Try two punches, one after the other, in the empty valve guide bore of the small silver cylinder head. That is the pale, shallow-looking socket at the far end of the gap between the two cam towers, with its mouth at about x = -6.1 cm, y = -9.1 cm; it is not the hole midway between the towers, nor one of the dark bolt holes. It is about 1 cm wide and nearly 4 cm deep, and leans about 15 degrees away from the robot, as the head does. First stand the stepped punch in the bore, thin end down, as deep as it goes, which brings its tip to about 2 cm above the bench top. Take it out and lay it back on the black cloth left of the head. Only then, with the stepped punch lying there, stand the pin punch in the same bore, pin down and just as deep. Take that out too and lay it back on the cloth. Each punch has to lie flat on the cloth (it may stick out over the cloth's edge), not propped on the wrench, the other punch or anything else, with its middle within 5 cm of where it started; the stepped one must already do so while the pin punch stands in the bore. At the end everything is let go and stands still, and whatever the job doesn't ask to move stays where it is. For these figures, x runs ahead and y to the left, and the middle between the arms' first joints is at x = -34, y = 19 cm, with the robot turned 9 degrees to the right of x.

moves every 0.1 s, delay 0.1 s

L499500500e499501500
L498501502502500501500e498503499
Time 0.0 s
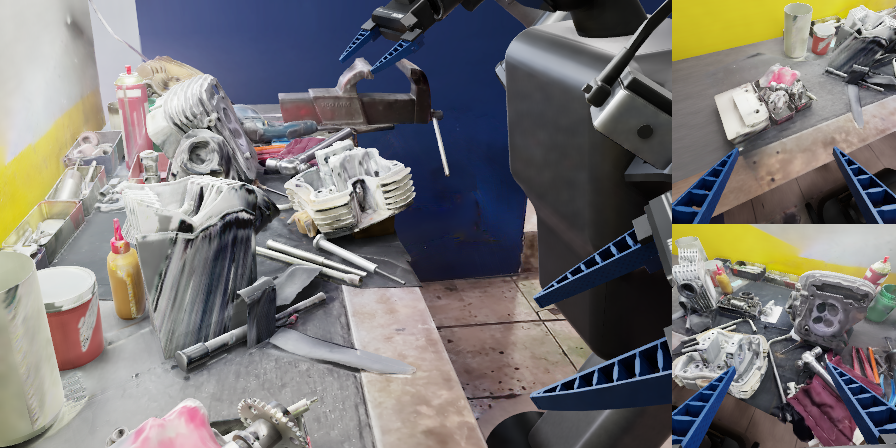C524 R509558534428558462453499588101e611554553 L530562331424561523528499596101e630557331

L495503504504501501500e496507498
L492504507506502501500e492510496
L489504509507503502500e489513495
L486504512508503503500e487516495
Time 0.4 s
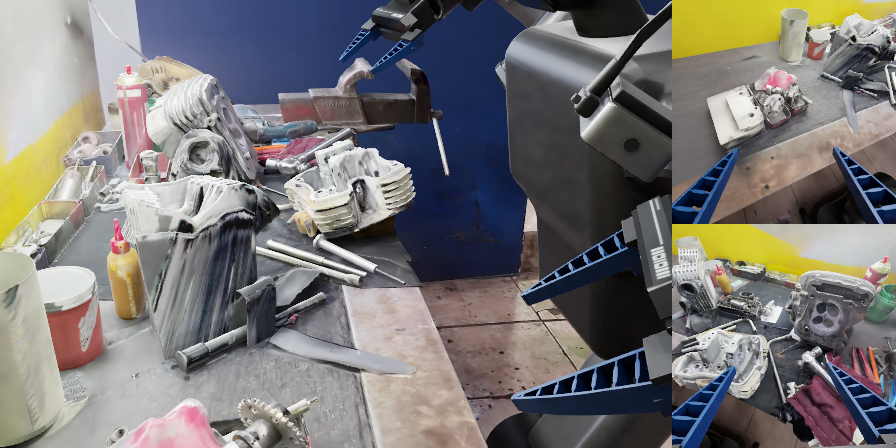C524 R509558534428558462453499588101e611554553 L528563333424559528530493595101e628560330

L483505515510503503500e484519494
L481505518511505503500e480520493
L479504522512507503500e476521493
L476503526513507502500e473522493
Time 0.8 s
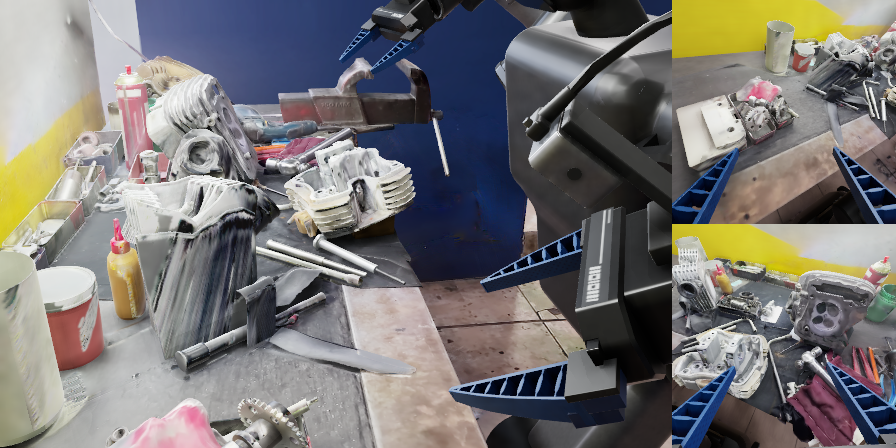C524 R509558534428558462453499588101e611554553 L521565340424551541536480591101e621568327

L475502531513508502500e469522493
L474500536513510502500e465521494
L473499541513512501500e461519495
L474496546512513500500e457517496
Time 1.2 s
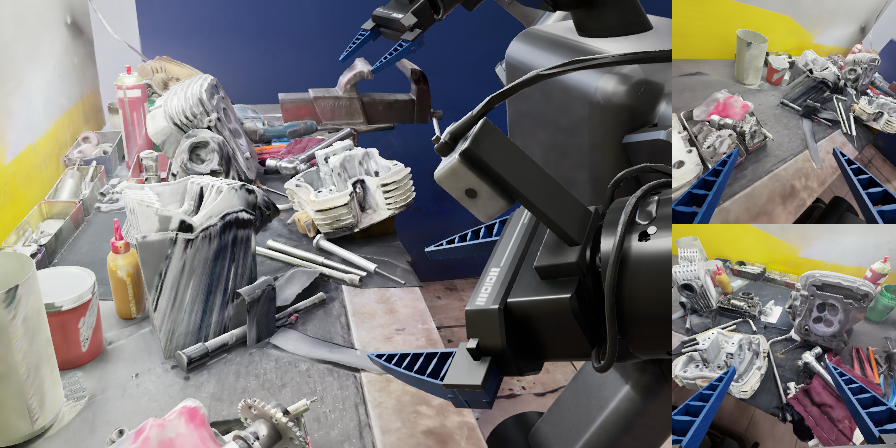C524 R509558534428558462453499588101e611554553 L510566353430540559548464580101e608576325

L475494551511514500500e454515498
L477492555509516500500e451511500
L481491560507517499500e449507502
L485489563506517498500e447503504
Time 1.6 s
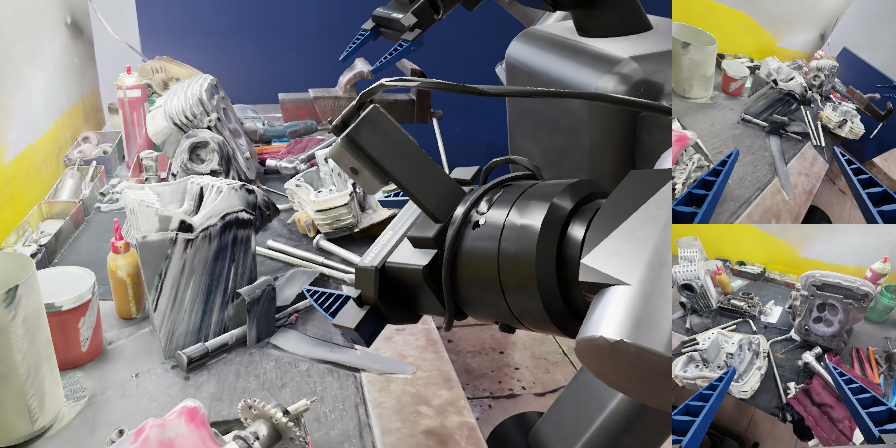C524 R509558534428558462453499588101e611554553 L500563378448530580564452560101e586581325

L490489565504518498500e447498506
L495489567501518497500e446493508
L500491567498518497500e446488511
L505492566496518498500e448483513
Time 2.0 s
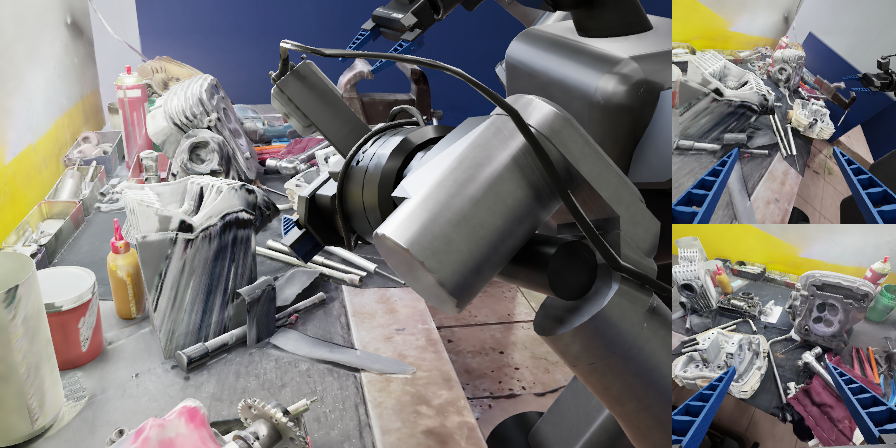C524 R509558534428558462453499588101e611554553 L498560402468529590573447543101e567580327

L510495563494517497500e451478515
L514499560491516498500e454474516
L516503556489515499500e457470518
L517507550487514499500e461467520
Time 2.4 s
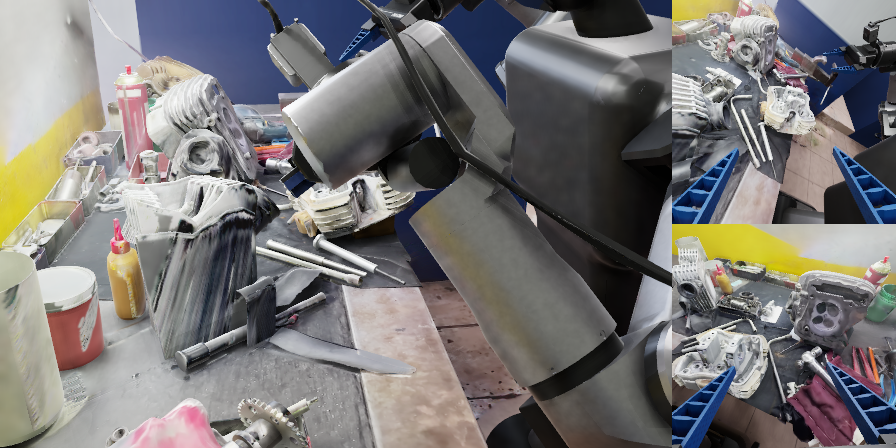C524 R509558534428558462453499588101e611554553 L502559428491539592579447530101e547571333

L517510544486512499500e465464521
L517513537484510500500e471463521
L515517531483508502500e475462522
L513518525483506503500e480462521
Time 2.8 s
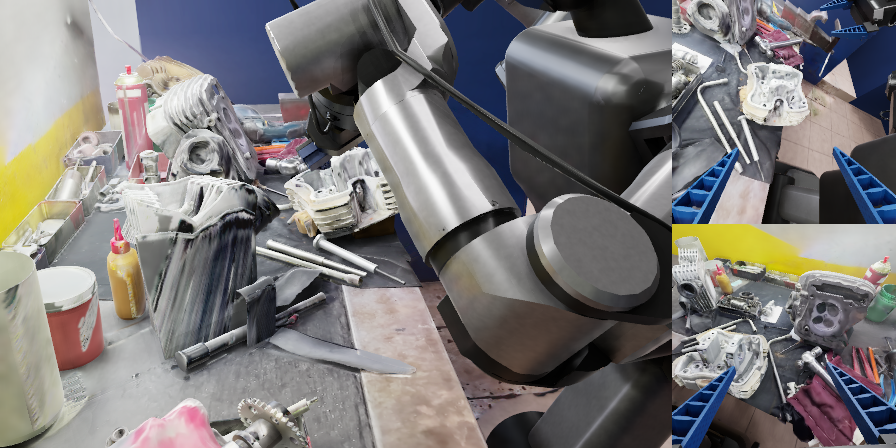C524 R509558534428558462453499588101e611554553 L510564445506558581583452528101e534556342

L510519518483504503500e485462521
L506519512483503504500e489462520
L502519507484501505500e492463520
L498517503484499505500e495465519
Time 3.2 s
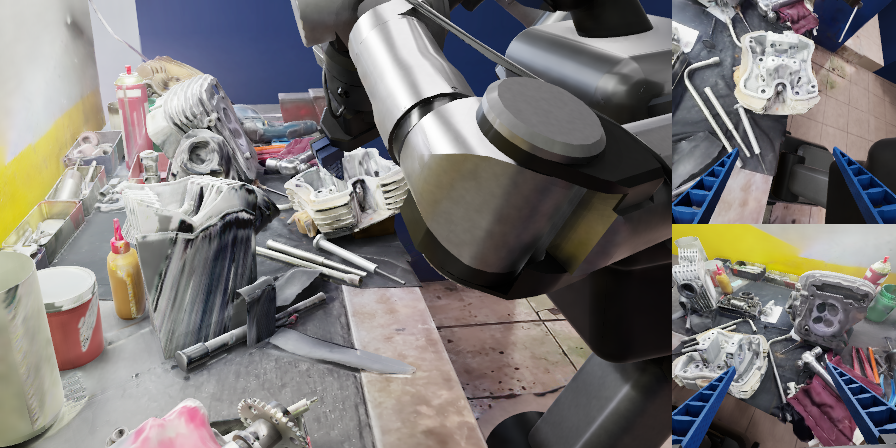C524 R509558534428558462453499588101e611554553 L513573452507576564587464534101e528541350

L496516499485499505500e498467518
L494513497487499506500e500470516
L492511495488498506500e502473514
L491508494489497506500e503476513
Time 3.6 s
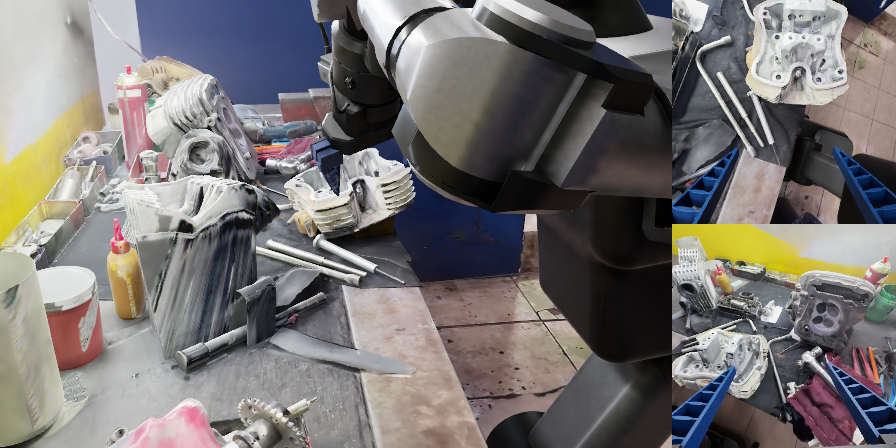C524 R509558534428558462453499588101e611554553 L511580451499589545588480543101e527527358

L491506494491497505500e503479511
L491504494493498504500e504483509
L493503494494498504500e503487507
L495502496496498503500e503491505
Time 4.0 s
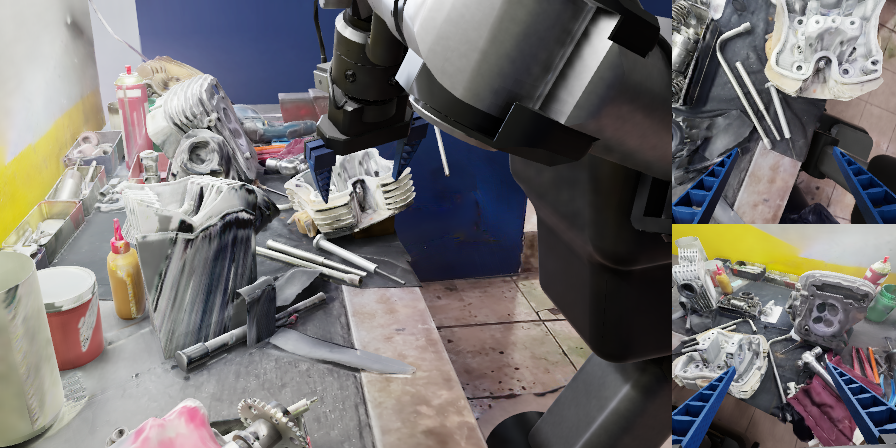C524 R509558534428558462453499588101e611554553 L508582448492593536587489547101e528520361

L497501498498499502500e502494503
Le501498502
hold
hold
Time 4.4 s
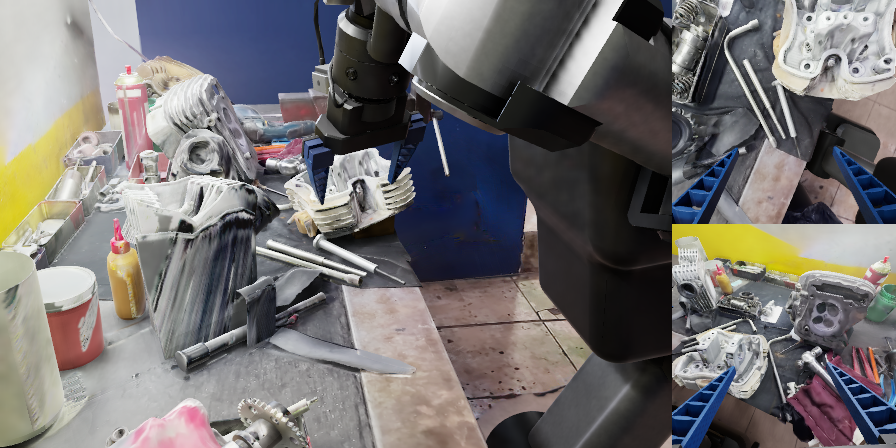C524 R509558534428558462453499588101e611554553 L507582448489594534587493549101e529518363

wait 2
R499501494501498498460 L497503502500498499460
R499503488503497496460 L493507504500496498460
R499504485504496495460 L491509505500495497460
R499503487504496496460e500476501 L492508504500495498460
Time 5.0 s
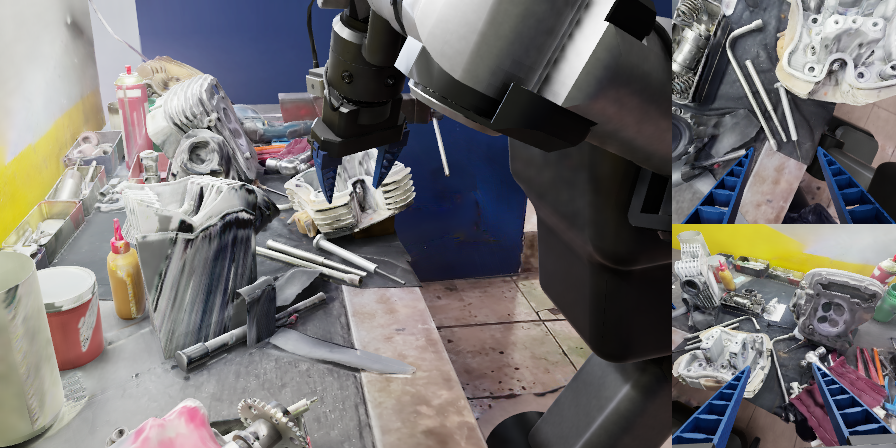C524 R508558531431561461450498587062e610551554 L505583449490594533585491552061e528519364

R498503488504496496460e501474500 L491509505500495498465
R499506489504496494471 L490510505500494497481
R499504487503496495487 L490510505501494497495
R499504487503496495500 L490510506501494498500
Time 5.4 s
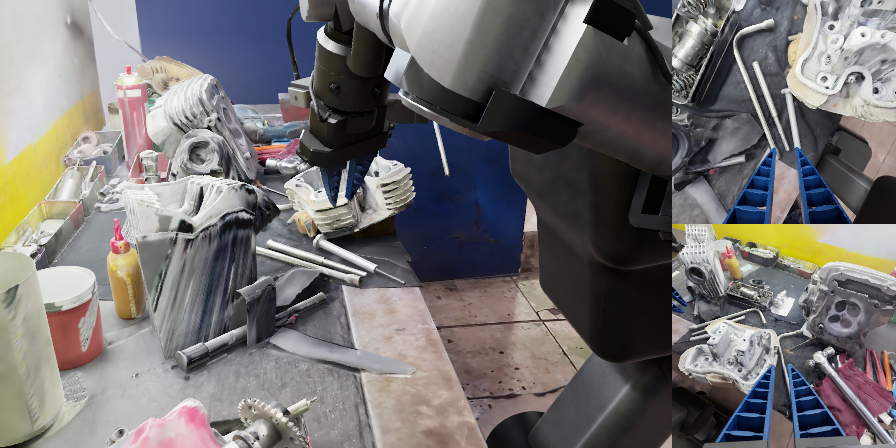C524 R508559526437567461445497583013e608543555 L501587451490594533580488559020e526521367

R499504486504496495500 L490510506500494498500
R499503487504496496500e493482501 L492509505500495498500
R499503488504496496500e493483501 L491509505500495497500
R499505488503496495500 L490510505500495497500
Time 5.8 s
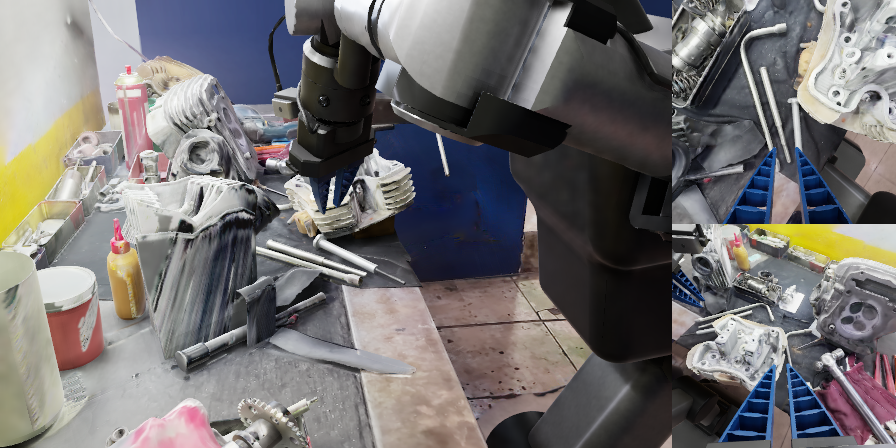C524 R507560521443572461440497580012e604538556 L497590453490594532575486565020e524523370

R499504487503496495500 L491511505500494497500
R499503487504496495500 L491510506501494497500
R499503487504496496500 L490510506501494498500
R499504488503496496500 L491510505500495498500
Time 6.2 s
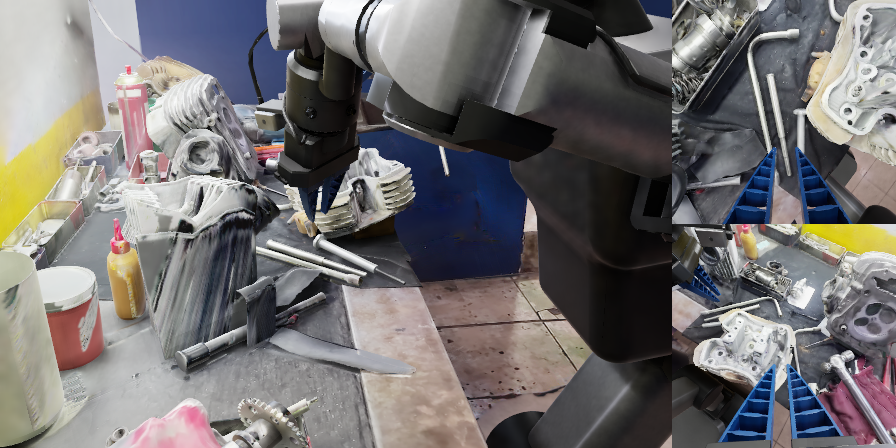C524 R506562515450578461436497577012e598533557 L493594455491594532569482571020e523525373

R499504489503497496500 L492510505500496498500
R499503489503497496500 L492511505500496498500
R499503489503496496500 L492512505500496498500
R498503489503496497500 L492512506500496498500
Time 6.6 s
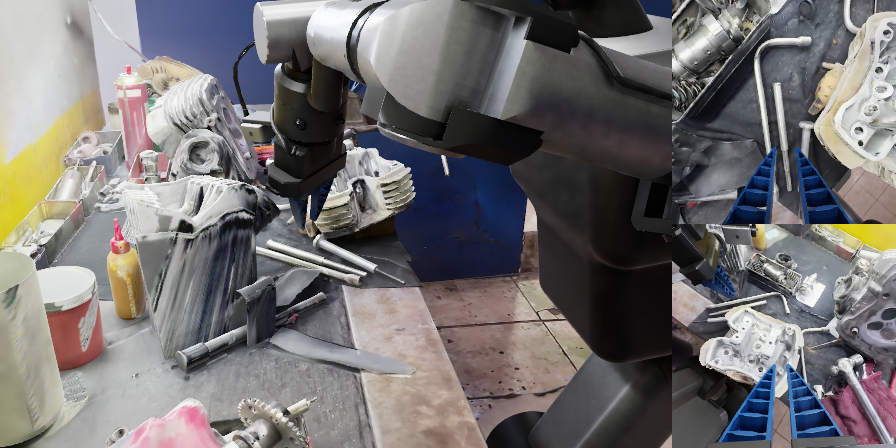C524 R506563510458582462431498573012e591529558 L489599458492594532563480575020e521528377

R498502490503497497500 L492511506500496498500
R499502491503497496500 L493511505500496498500
R499502492503497497500e481500502 L494510504501496499500
R499502494502498498500e485503502 L495509502500497499500
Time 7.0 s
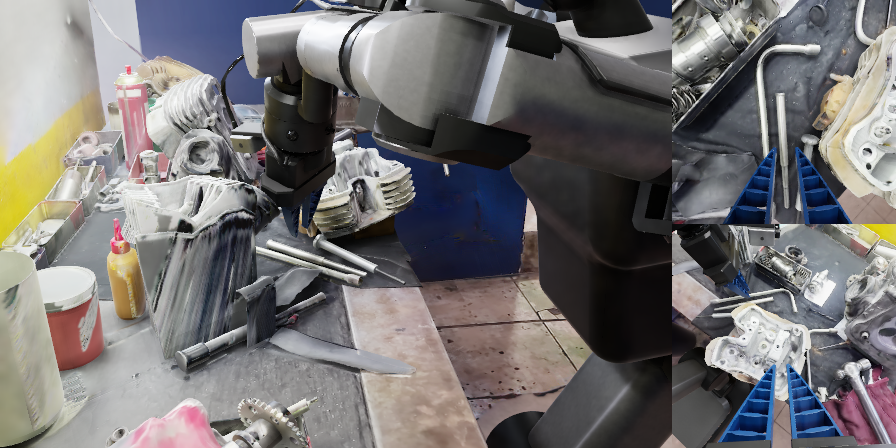C524 R506564507463586464429499570012e584527559 L487602461492594533558478578020e520530381

R498500492501498499500 L495509500
R498500492501498498500 L496510500
R499501493502498498500 L496510500
R499500494502498498500 L496509500500498500500
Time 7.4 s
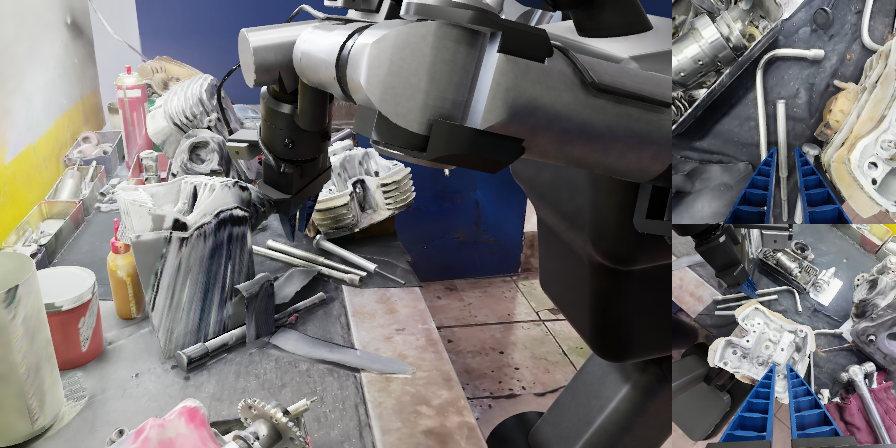C524 R505565504466587465427499568012e579527559 L486604462492594532558478579020e520532382

R499501494501498498500 L496508500
R499501495501499498500 L497508499
R500501496501499498500 L497507500
R499501496 L497506500
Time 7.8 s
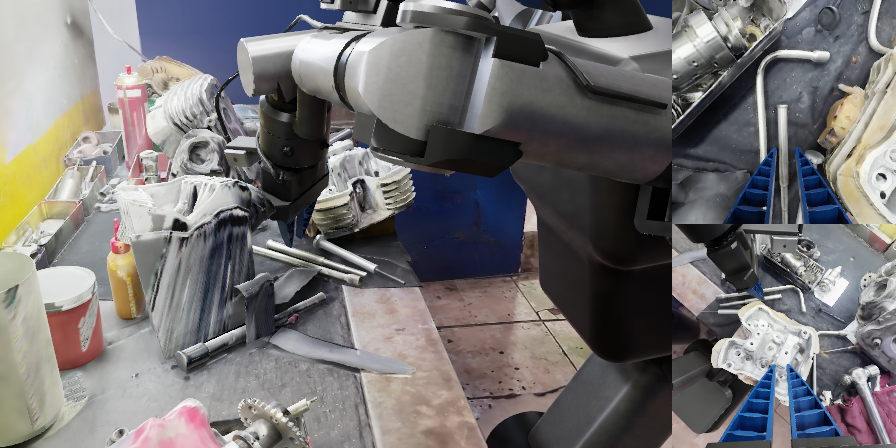C524 R505565501470589466425500566012e575526559 L485607463492594532556478580020e520533383

R499501496501499499500 L497505500
R499501496e490502500 L498505501
R500501498501499499500e491502500 L498504501500499499500
R500498498 L499504501
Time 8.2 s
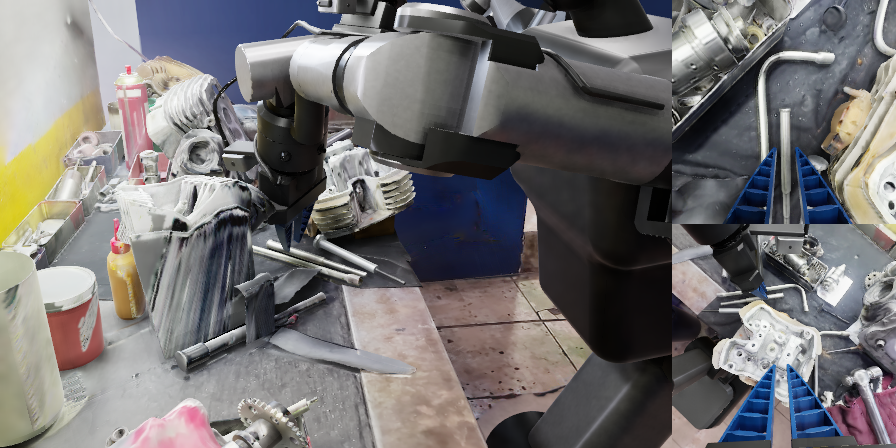C524 R505566500472590466424500565012e573526559 L484609463492594532556478580020e519534384

L500505501
L500505501
L500505501
L500505501
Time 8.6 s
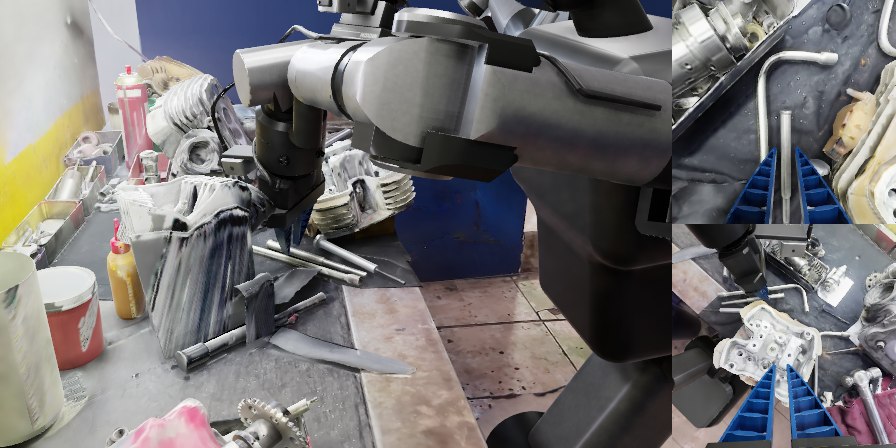C524 R505565500472590467424500565012e572526559 L484610463492594532555477580020e519535385

L500505501
L500505501
L499504501
L499503501
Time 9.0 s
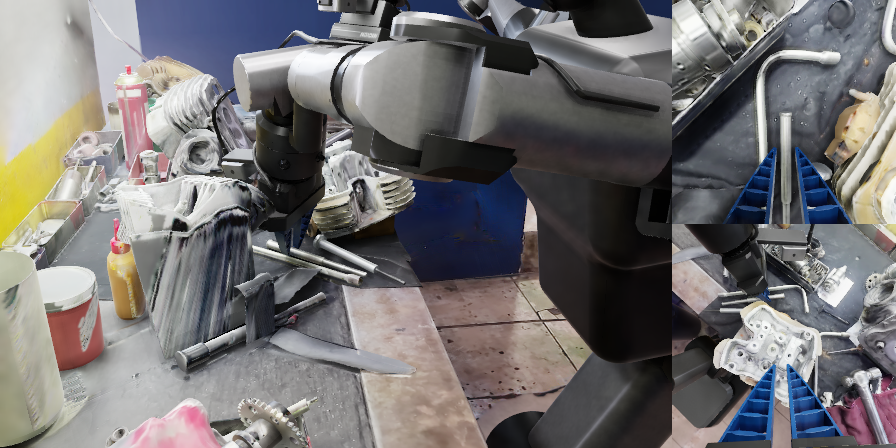C524 R505565500472590466424500565012e572526559 L484611464492594532555477580020e519536385

hold
hold
hold
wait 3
L500501500500500500481
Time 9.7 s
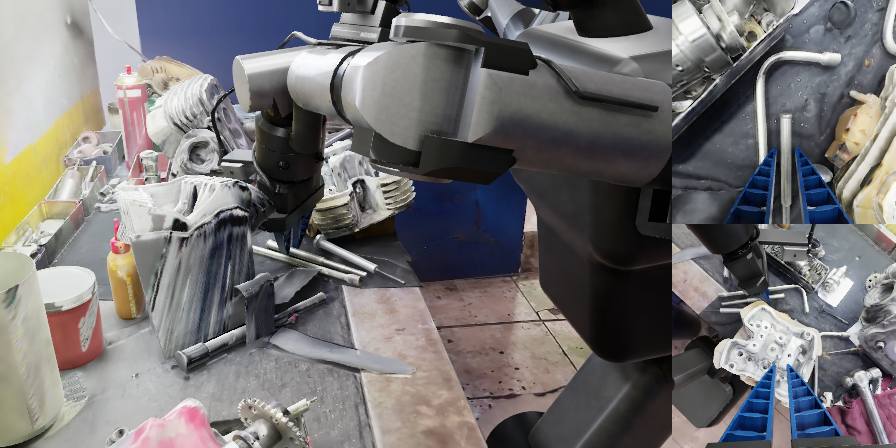C524 R505565500472590466424500565012e572526559 L483612464492594532555477580020e519536386

L500501500500500500481
L501501499499500500489
L501501499499500500489
L501501499500501500489
hold
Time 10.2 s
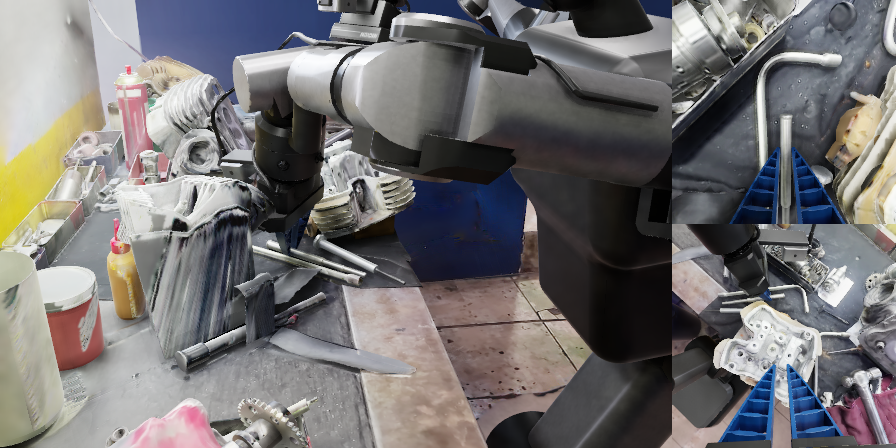C524 R505565500472590466424500565012e572526559 L483612464492594532556478580012e519536386

hold
L502497499
L502493498
L504487497
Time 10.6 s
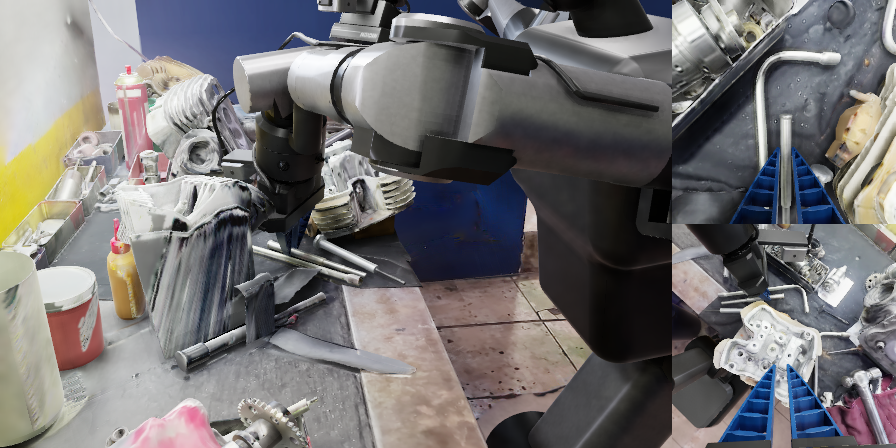C524 R505565500472590466424500565012e572526559 L484612464492594532556478580012e519536385

L505483497
L504475499506500504490
L503470500511502507490
L502465498513503509490
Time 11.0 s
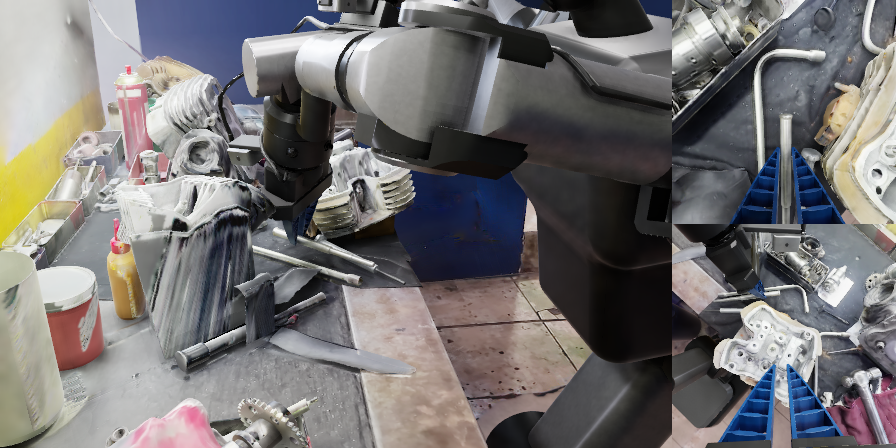C524 R505565500472590466424500565012e572526559 L486604463490592537557475578012e520532379

L503465498515502509490
L504464498516503510490
L504465498515503510490
L504465498515503510490
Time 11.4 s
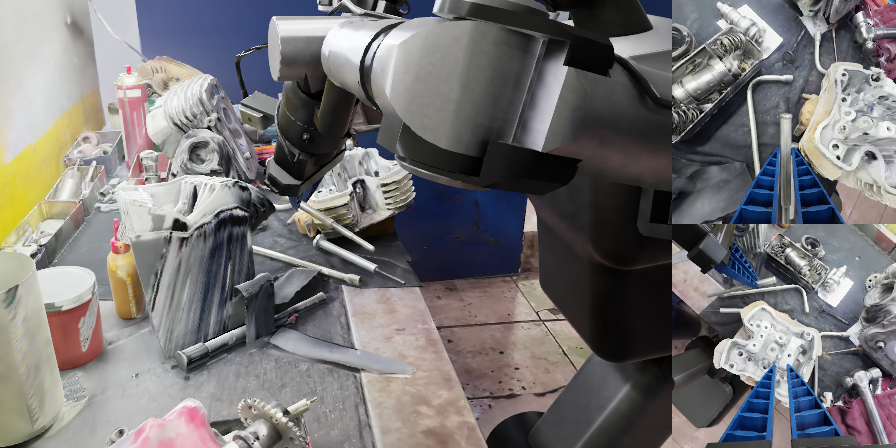C524 R505565500472590466424500565012e572526559 L487590462480580556565468569012e525529362

L504465498516503510490
L504466497516502510490
L504466497515502510490
L504466498515503510490
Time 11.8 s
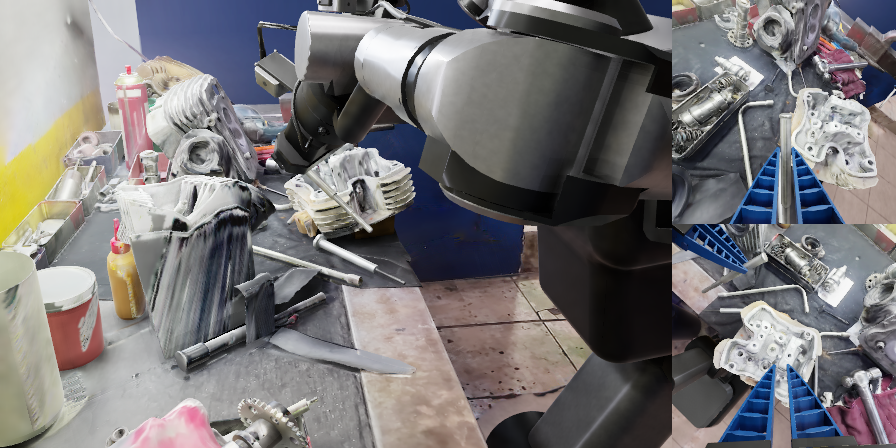C524 R505565500472590466424500565012e572526559 L489577462472562573572463559012e531530349

L504466498516503510490
L504471497514502508490
L503475497511502507490
L501485498506501505490
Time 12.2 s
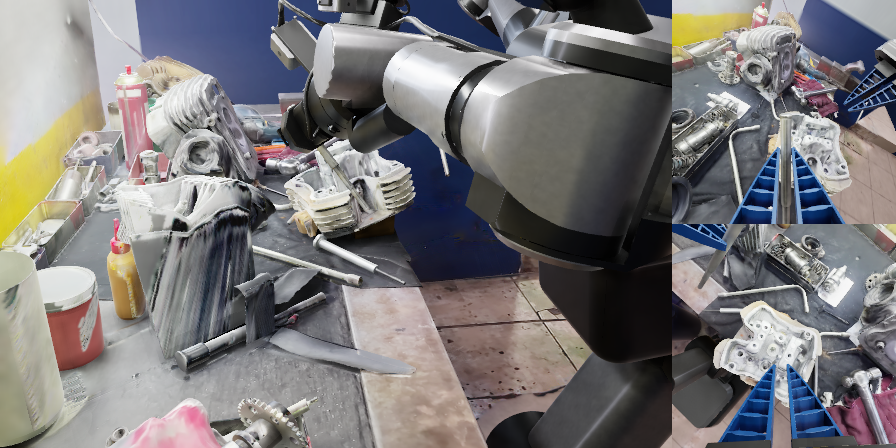C524 R505565500472590466424500565012e572526559 L491564461469542585579462547012e537533340

L500494499
L500498500
L499498500
L499497500
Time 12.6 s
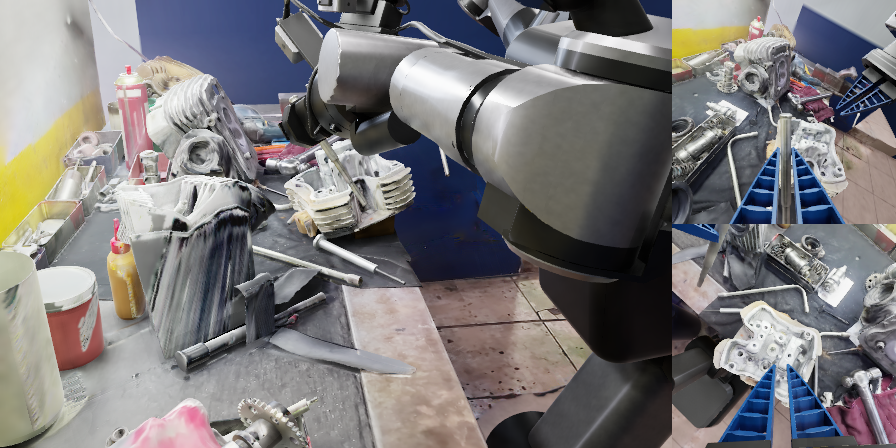C524 R505565500472590466424500565012e572526559 L491562461468538587581463546012e538533338

L499497500
L499497500
L499498500
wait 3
L499499503501500500490e499501501
L496497509504502501490e495504505
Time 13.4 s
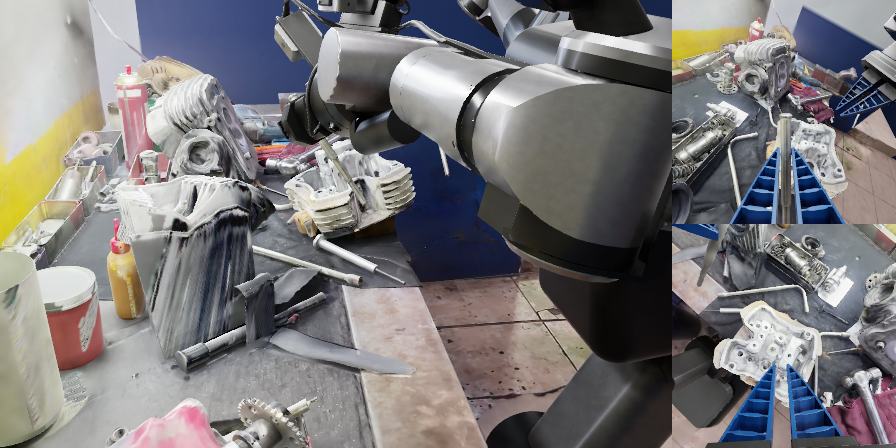C524 R505565500472590466424500565012e572526559 L491562461468537587581463546012e537534339

L493496518508503503490e489508509
L489497524511503504490e485513514
L488498529513504505490e483516518
L487498529514503506490e482518521
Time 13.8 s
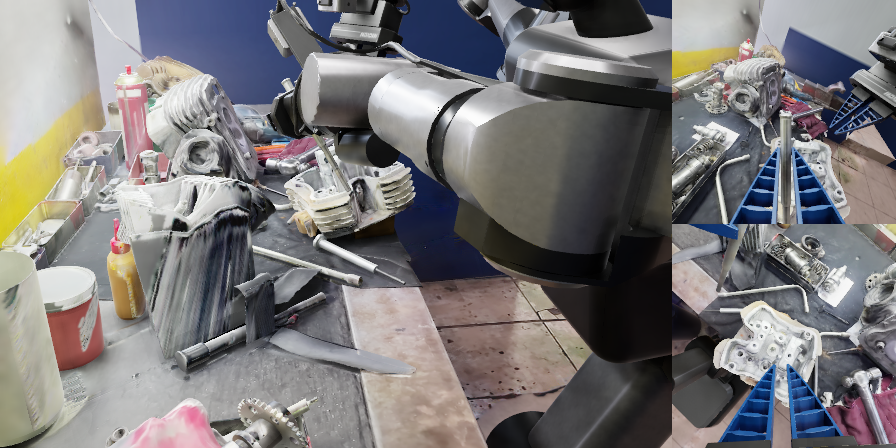C524 R505565500472590466424500565012e572526559 L487558469470523593585462537012e533537343

L488500528514503508490e482519522
L490502527514502508490e484520524
L493504524513502507490e486520524
L496505520512501508490e488518522
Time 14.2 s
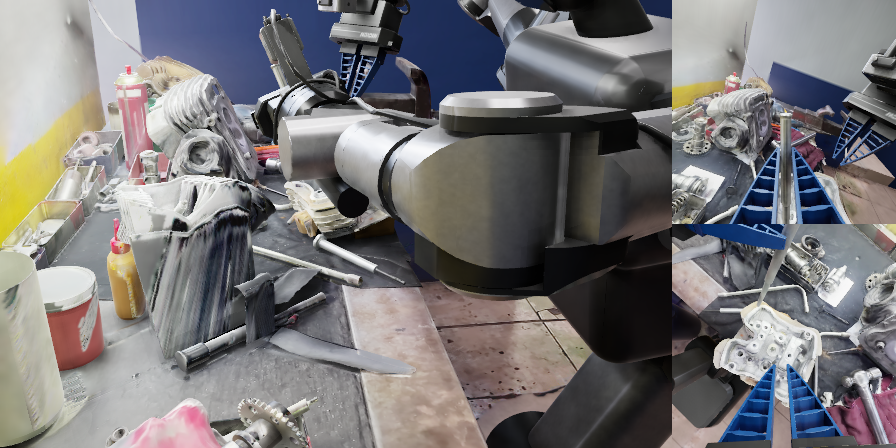C524 R505565500472590466424500565012e572526559 L482556481472498596591467526012e526545352

L498505515510501507490e491515519
L501506511507501504490e494512514
L501504507504500503490e497508508
L501504503e499504503
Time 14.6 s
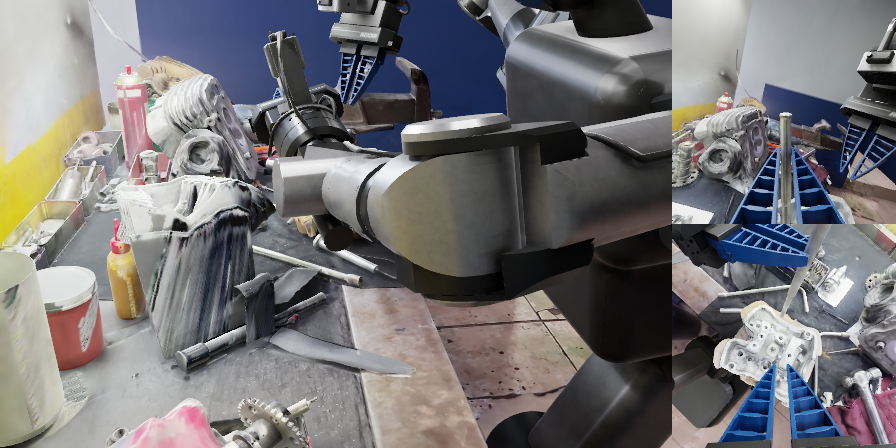C524 R505565500472590466424500565012e572526559 L482556486474483595594473521012e523550359

L501502501
L501502500
L501502500
L501502501
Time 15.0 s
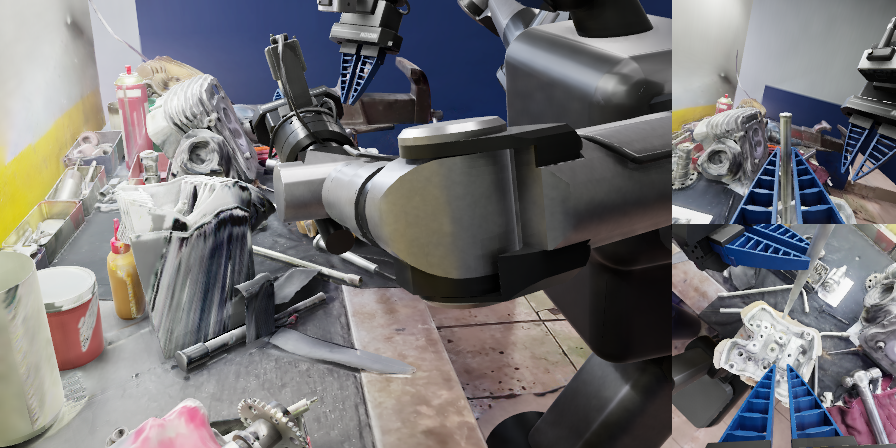C524 R505565500472590466424500565011e572526559 L481557487474482595594473521012e523551360

hold
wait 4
L503503503
L505505505
L507505506
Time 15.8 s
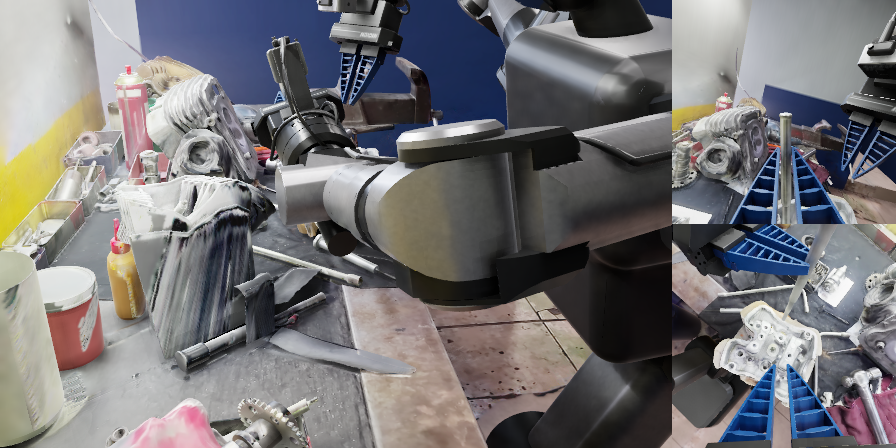C524 R505565500472590466424500565011e572526559 L482558487474482595594473521012e523552360

L506504506
L505504506
L504504505
L503502503
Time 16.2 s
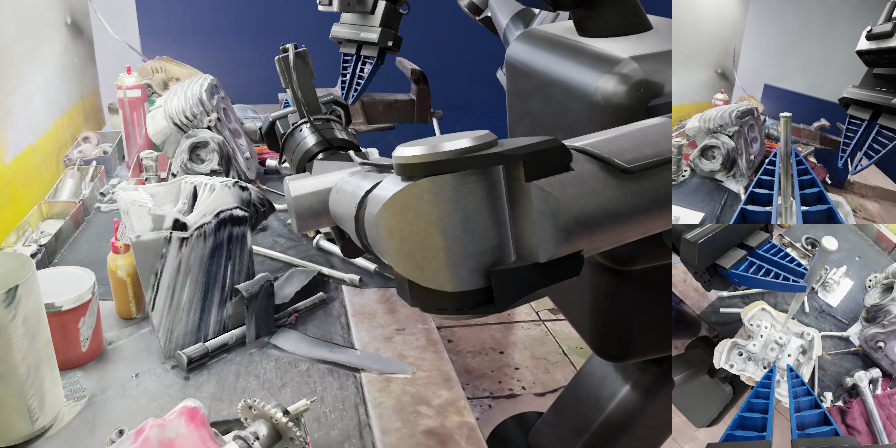C524 R505565500472590466424500565011e572526559 L485561490474482595594473521012e522554361

L503502502
L503503502
L503503502
L503503502
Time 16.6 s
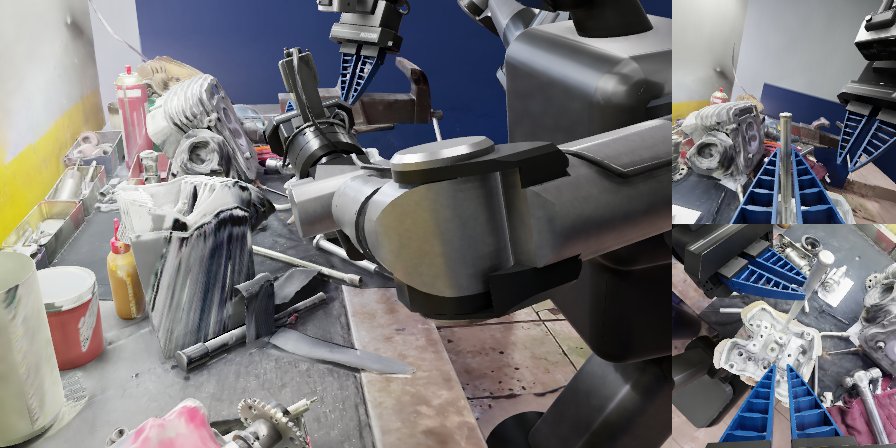C524 R505565500472590466424500565011e572526559 L485562491474482595594473521012e522556362

L503503502
L502503502
L502503502
L502503501
